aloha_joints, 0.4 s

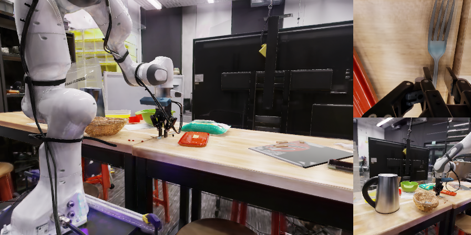R joints -2 -9 -10 -143 -1 136 -10, 445 -93 13, 0 1 -100, 4 100 1, 25. Camera -398 -585 238, 88 44 -15, 45 -89 1
[-0.035, -0.157, -0.176, -2.503, -0.014, 2.368, -0.171, 0.29]

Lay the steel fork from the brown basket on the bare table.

[-0.039, -0.192, -0.172, -2.466, -0.031, 2.291, -0.153, 0.80]
